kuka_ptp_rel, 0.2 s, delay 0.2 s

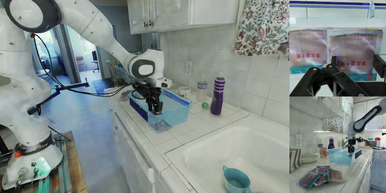R joints -47 19 35 -121 -10 133 0, 551 -109 42, -4 7 -100, 9 99 7, 65. Camera 156 -695 438, 47 79 -38, 84 -53 -7

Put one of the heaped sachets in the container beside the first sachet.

PTP_REL {A1 0.41, A2 0.42, A3 -0.41, A4 -0.39, A5 -0.74, A6 0.91, A7 0.61}
GRIP(55.0)
